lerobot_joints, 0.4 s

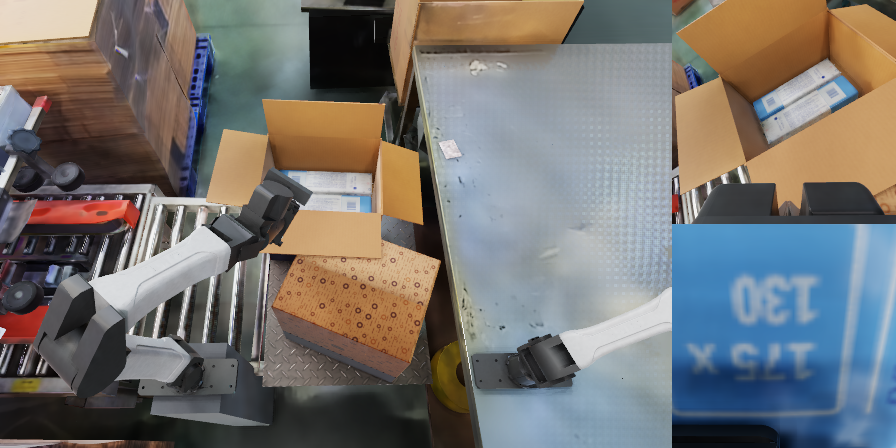R joints -71 137 130 -85 3 88, 179 -772 407, -5 0 -100, -35 94 2, 74. L joints -39 80 52 -18 -19 4, 306 176 431, 71 -16 -69, -46 -84 -28, 0. Camera -122 46 1212, 48 -1 -88, -2 -100 0
{"right_j1.pos": -71.4, "right_j2.pos": 136.6, "right_j3.pos": 130.4, "right_j4.pos": -84.7, "right_j5.pos": 2.9, "right_j6.pos": 88.2, "right_grip.pos": 100, "left_j1.pos": -39.0, "left_j2.pos": 80.3, "left_j3.pos": 52.0, "left_j4.pos": -18.4, "left_j5.pos": -18.9, "left_j6.pos": 3.7, "left_grip.pos": 0}

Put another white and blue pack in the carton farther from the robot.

{"right_j1.pos": -73.2, "right_j2.pos": 136.8, "right_j3.pos": 130.0, "right_j4.pos": -83.1, "right_j5.pos": 2.6, "right_j6.pos": 85.4, "right_grip.pos": 100, "left_j1.pos": -39.0, "left_j2.pos": 80.3, "left_j3.pos": 52.0, "left_j4.pos": -18.4, "left_j5.pos": -18.9, "left_j6.pos": 3.7, "left_grip.pos": 0}
